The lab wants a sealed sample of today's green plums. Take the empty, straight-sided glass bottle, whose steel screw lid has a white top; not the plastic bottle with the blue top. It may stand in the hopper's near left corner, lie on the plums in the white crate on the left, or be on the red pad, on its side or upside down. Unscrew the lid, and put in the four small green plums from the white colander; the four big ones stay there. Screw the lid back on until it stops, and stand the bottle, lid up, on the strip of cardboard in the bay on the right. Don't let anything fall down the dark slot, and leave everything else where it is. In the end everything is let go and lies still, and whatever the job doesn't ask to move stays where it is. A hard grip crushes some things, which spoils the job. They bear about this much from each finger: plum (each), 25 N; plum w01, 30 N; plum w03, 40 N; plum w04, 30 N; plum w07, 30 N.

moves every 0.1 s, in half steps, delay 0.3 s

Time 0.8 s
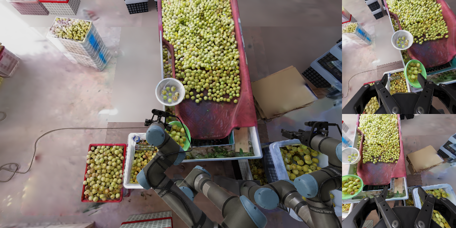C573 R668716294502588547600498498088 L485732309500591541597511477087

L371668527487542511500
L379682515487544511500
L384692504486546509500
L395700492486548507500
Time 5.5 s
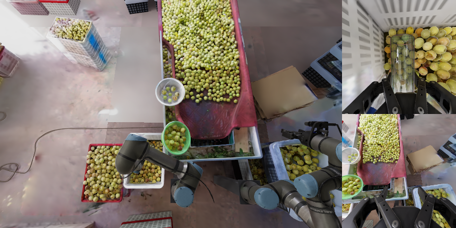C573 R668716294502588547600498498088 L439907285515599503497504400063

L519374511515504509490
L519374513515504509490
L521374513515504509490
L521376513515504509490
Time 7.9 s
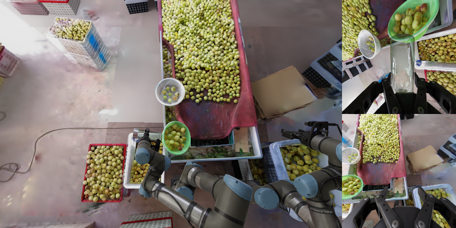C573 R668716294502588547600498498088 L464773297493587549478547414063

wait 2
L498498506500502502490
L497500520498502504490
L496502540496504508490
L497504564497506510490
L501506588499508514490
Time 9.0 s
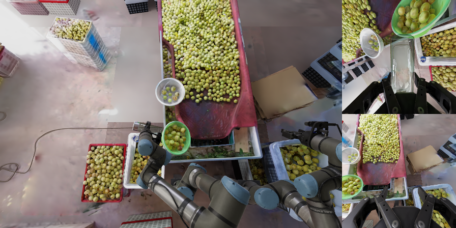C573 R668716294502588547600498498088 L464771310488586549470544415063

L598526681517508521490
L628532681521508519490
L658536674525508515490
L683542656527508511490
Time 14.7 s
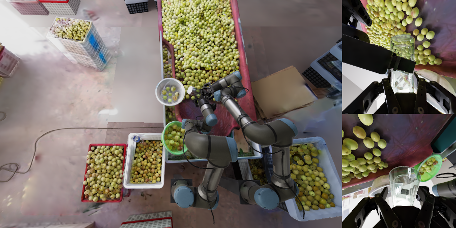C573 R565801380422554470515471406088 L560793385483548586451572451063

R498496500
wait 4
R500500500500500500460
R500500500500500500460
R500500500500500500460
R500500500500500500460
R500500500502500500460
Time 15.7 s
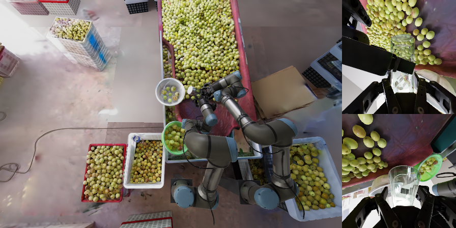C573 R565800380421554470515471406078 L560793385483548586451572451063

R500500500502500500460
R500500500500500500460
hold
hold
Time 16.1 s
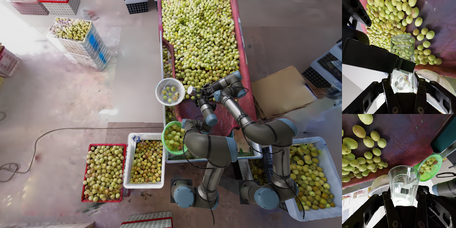C573 R565800380421554471515471405062 L560793385483548586451572451063

hold
hold
L500502500498500500525
L500502500498500500525
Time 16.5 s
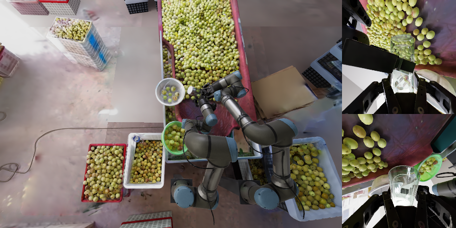C573 R565800380422555471515471406062 L560793385483547586451572451063

L500502500498500500525
L500500502500500500519
L506478464500500500506
L510454425
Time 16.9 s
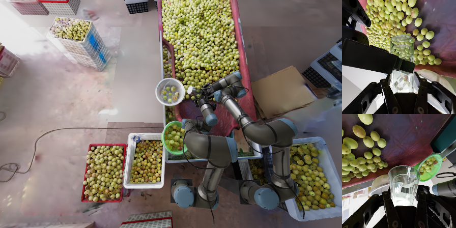C573 R565800380421554470515471406062 L560794385483548586451571450075

L492440420491490488500
L469444446483482479500
L446448473476476471500
L441450481479476473500
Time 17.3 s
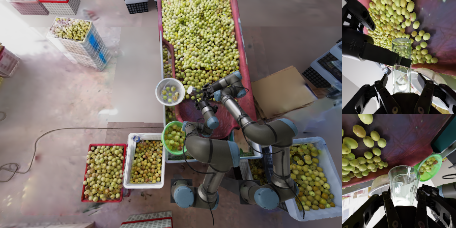C573 R565800380421554470515471406062 L561789377483549586452572450088

L435450487479476473500
L435450487479476473500
L435450487477476473500
L437450489479476473500
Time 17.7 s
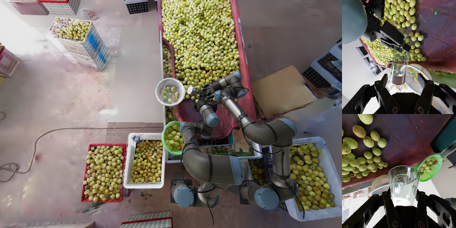C573 R565800380421554470515471406062 L552779372481563575472570435088

L437448487479476473500
L435450487479476473500
L460466492485486483500
L482486497494494492500
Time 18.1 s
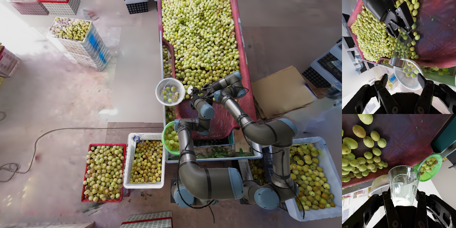C573 R565800380421554470515471406062 L540771369482576562494563422088

hold
hold
hold
L498502500
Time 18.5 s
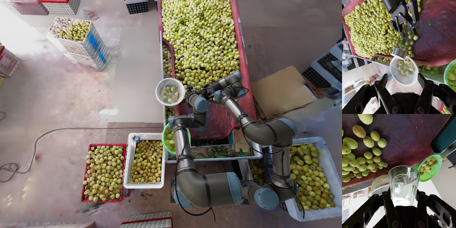C573 R565800380421554470515471406062 L534765368485582555507556417088

L500510504496498494500
L503522510491494486500
L505536516485492479500
L507546518481488473500
L509550520474486467500
L511554517470480462500
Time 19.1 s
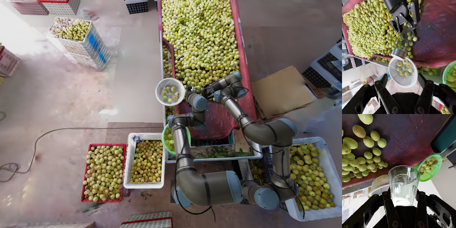C573 R565800380421554470515471406062 L534767369489585552511553416088

L511554515466476458500
L513552513463472454500
L513546511461468452500
L514540507457464450500
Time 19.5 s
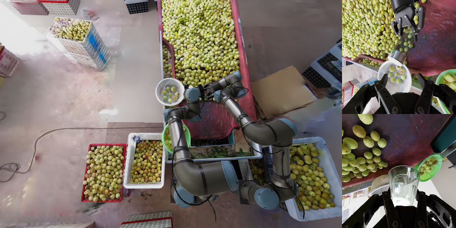C573 R565800380421554470515471406062 L536776372503593536530534411088

L512530505455460448500
L512520505453458448500
L508508508451456451500
L507498510451454453500
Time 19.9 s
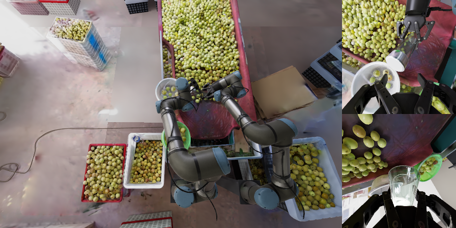C573 R565800380421554470515471406062 L538784374527595515553498416088

L503490514451454455500
L501484516452456457500
L497480520454458460500
L493478520458460464500
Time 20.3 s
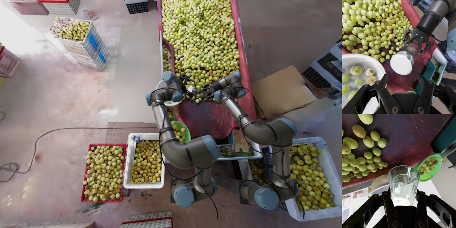C573 R565800380421554470515471406062 L540784376554584499567456440088

L491478523462464468500
L489480523466470472500
L489484521471476478500
L491488515479482485500
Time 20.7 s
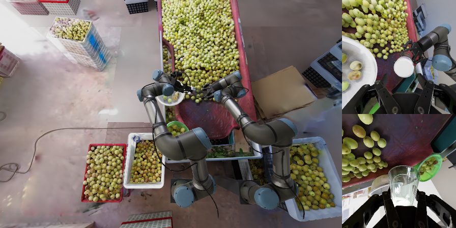C573 R565800380421554470515471406062 L539780379574567495564427475088

L494494508485488491500
L496500504494496496500
L498504502
L500504500
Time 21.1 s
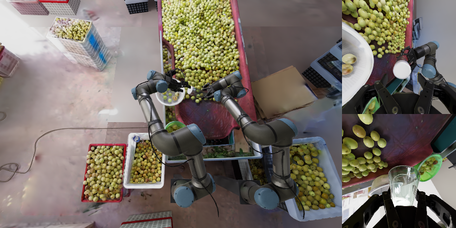C573 R565800380421554470515471406062 L538776382583556496556417497088

L500504498
hold
hold
hold
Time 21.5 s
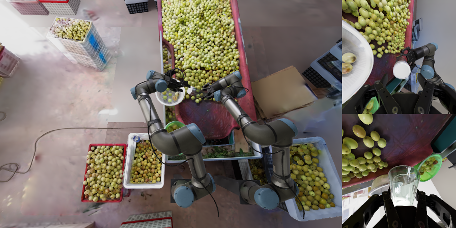C573 R565800380421554470515471406062 L537776383584555496555416499088

L522516501
L564542501
L582550500
L554530499
L516504501
L502494500
L502494500
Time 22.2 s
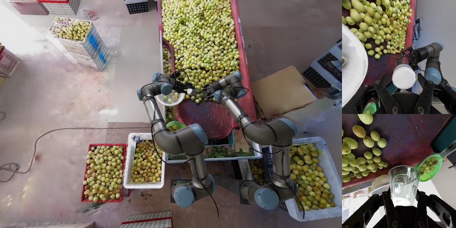C573 R565800380421554470515471406062 L547783383584555496555416500088

L502494500
hold
hold
hold
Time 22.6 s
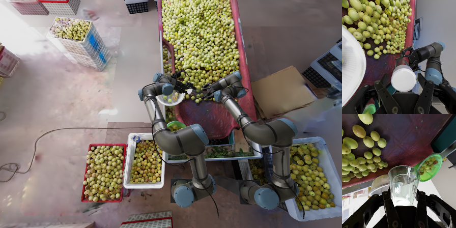C573 R565800380421554470515471406062 L548784383584555496555416500088

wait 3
L500500500500500498460
L500500500500500498460
L500500500500500500460
L498502502500500500460
L498502502500500500460
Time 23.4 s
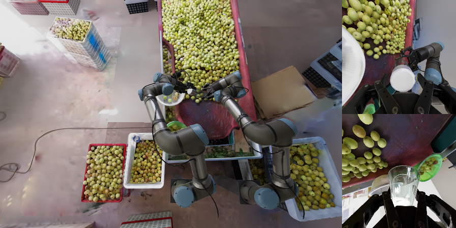C573 R565800380421554470515471406062 L548783383584554496554416499079

L498502500500500500460
L498502500466478502460
L498502500432456504490
L498500500406440503490
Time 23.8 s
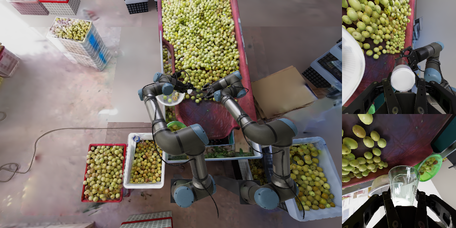C573 R565800380421554470515471406062 L548783383584554496554416500063

L498500500406440503490
L498500502406440503490
L498500502408440505490
L498500500406438505490
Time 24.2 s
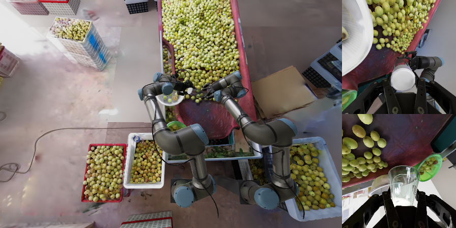C573 R564800380421554470515471406062 L548783383584554496550427547063

L498502500408438503490
L494498500442462501490
L490494501476484499490
L476484501
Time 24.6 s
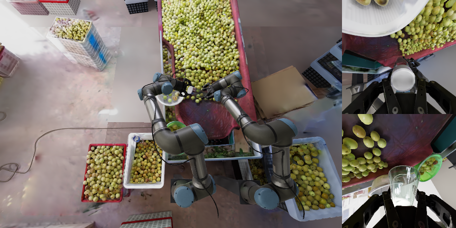C573 R565800380421554470515471406062 L548783383584555496522473594063

L464480500
L438462501
L420452502
L442464503
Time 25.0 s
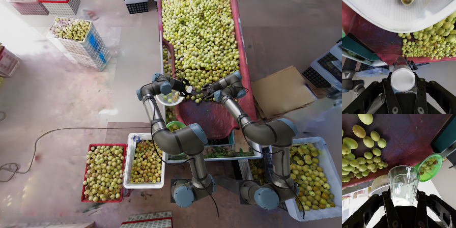C573 R565800380421554470515471406062 L546781383584554496511490599063

L474488501
hold
hold
hold
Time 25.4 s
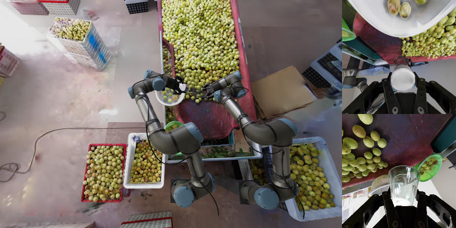C573 R565800380421554470515471406062 L534774383584554496511490599062

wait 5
L502502492502502504490
L502508472505506512490
L505514442507512524490
L507520415508516534490
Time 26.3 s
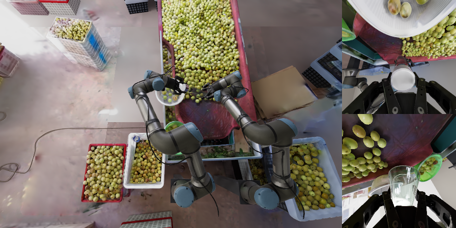C573 R565800380421554470515471406062 L535775383584554496511490599062

L504528396510516540490
L498532388512516543490
L494534388512514543490
L493530400512510541490
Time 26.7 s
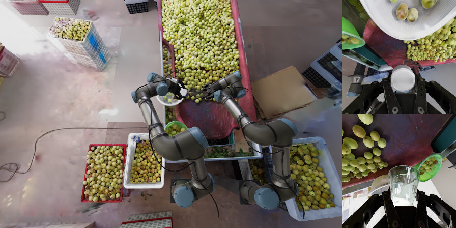C573 R565800380421554470515471406062 L535779372574566492520489597062

L492524418510506534490
L493512448507504522490
L497504478503502510490
L500498496
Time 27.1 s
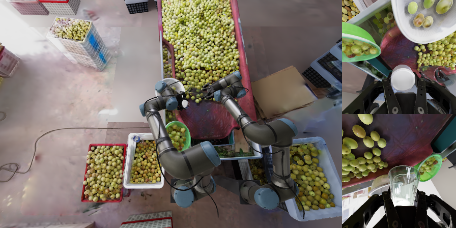C573 R565800380421554470515471406062 L534786352554584493531489595062

L500496502
L500496502
L500496502
hold
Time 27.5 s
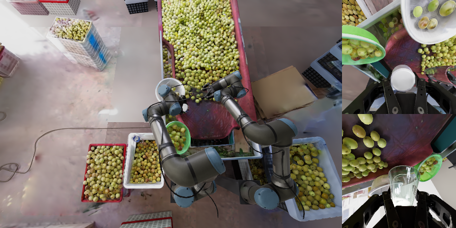C573 R565800380421554470515471406062 L533787348548588494533489594062

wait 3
L504508500
L512530499500504504490
L526562497499506510490
L542596496499508516490
L556620491499508520490
L565636484499510522490
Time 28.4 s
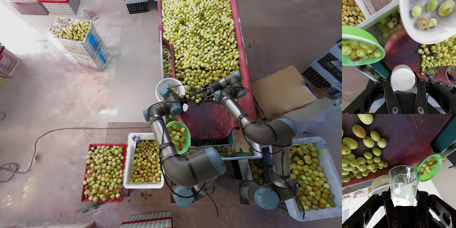C573 R565800380421554470515471406062 L535789348546589494534489593062

L571646474501512526490
L574648466504512528490
L576644458506510528490
L573634452506508528490
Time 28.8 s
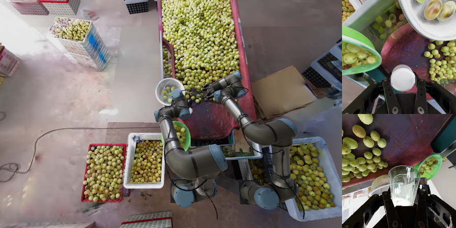C573 R565800380421554470515471406062 L545810346534594492540494591062

L569622444507508526490
L561608443509508524490
L551590443511506519490
L541570450509504516490
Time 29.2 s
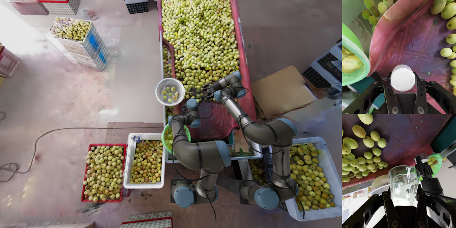C573 R565800380421554470515471406062 L558836339516599494547498588062

L530550458507502512490
L517532473502502508490
L507516486
L502506494
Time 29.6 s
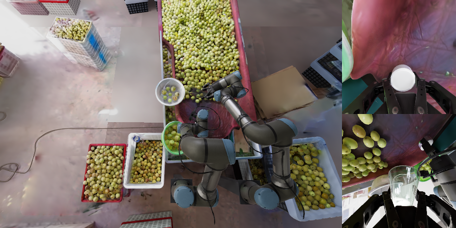C573 R565800380421554470515471406062 L567850330503600501550497586062

L500504496
L500504496
L500504496
L500504498
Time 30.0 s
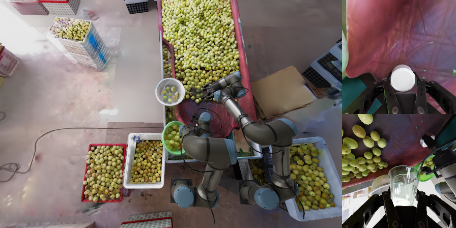C573 R565800380421554470515471406062 L569853328501600502551498586062

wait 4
L500502500
L500504500
L500504500
L500504500
L500506500
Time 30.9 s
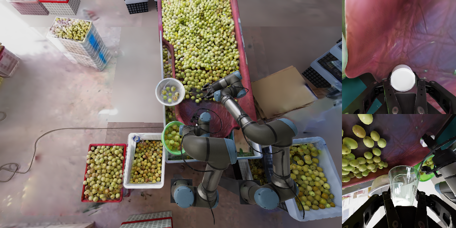C573 R565800380421554470515471406062 L569854328501600501551498586062

L500506500
L500506500
L500504502
L500506502
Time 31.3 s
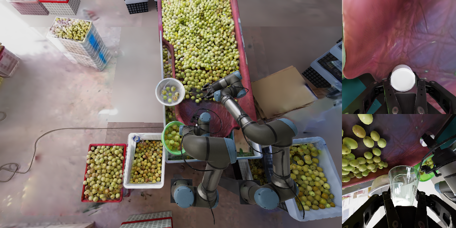C573 R565800380421554470515471406062 L569855328501600501551498586062

L500506502
L500506500
L500504500
L500504500
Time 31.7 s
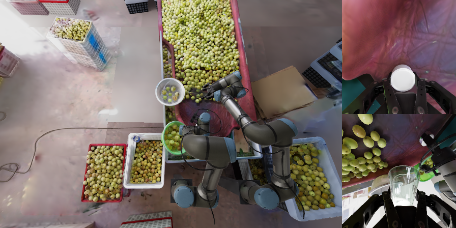C573 R565800380421554470515471406062 L569856328501600501551498586062

L500506500
L500506500
L500506500
L500506502
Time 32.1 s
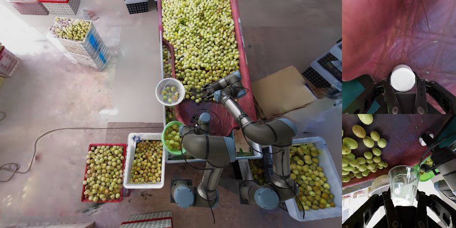C573 R565800380421554470515471406062 L569857328501600501551498586062

L500506502
L500506500
L500504500
L500500500
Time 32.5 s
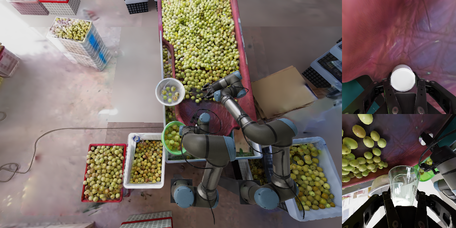C573 R565800380421554470515471406062 L569858328501600501551498586062

hold
L500498500
L498496498
L498494498
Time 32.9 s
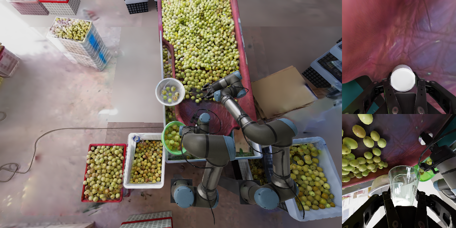C573 R565800380421554470515471406062 L569858328501600501551498586062

L498494498
L500496500
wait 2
L500498502500500500516
L500498502500500500516
L500498500500500500516
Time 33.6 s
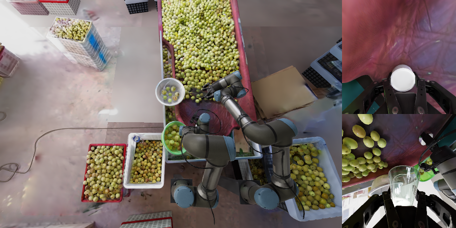C573 R565800380421554470515471406062 L569858327501600501551498586062

L500498500500500500511
L498456500
L498412498
L498422500
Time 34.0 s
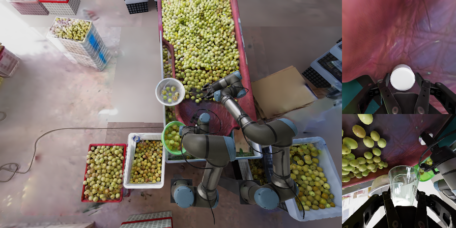C573 R565800380421554470515471406062 L569857327501600501551498586078

L500468498
hold
hold
L472470508500512500462
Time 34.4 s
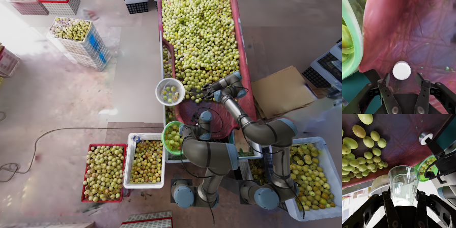C573 R565800380421554470515471406062 L569846327501600501551498586078

L443436517500524500462
L421408526500532500463
L423408528500532500478
L424410532500532502494
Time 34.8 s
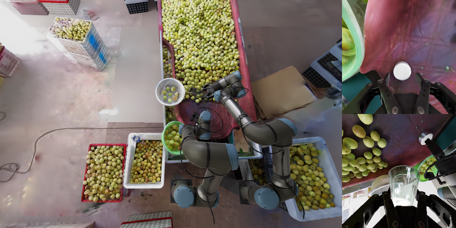C573 R565800380421554470515471406062 L566843328501600501555499584070

L424410534500532502500
L426412542500532502500
L429414550500532500500
L433420562502534500500
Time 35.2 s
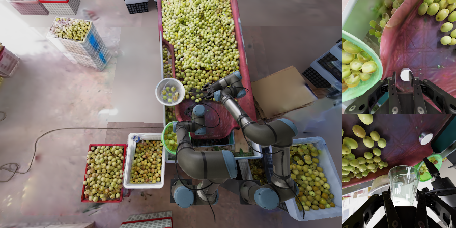C573 R565800380421554470515471406062 L552827333501600501571499571040

L436422570502532500500
L440428577500532500500
L442430583500532500500
L444436583498534500500
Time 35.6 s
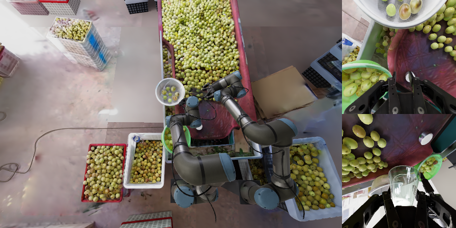C573 R565800380421554470515471406062 L539812343501600501584499554040

L444436583500532502500
L444436583500532502500
L444438583500532502500
L445438585498532500500
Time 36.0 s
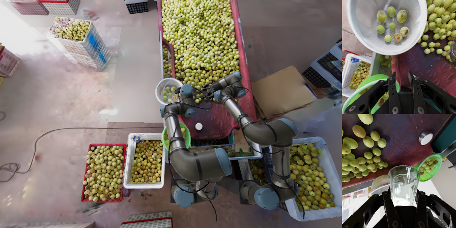C573 R565800380421554470515471406062 L529799358501600500593499535040

L445438585498532500500
L444436583500532500500
L444436583500534500500
L463462552500520500500
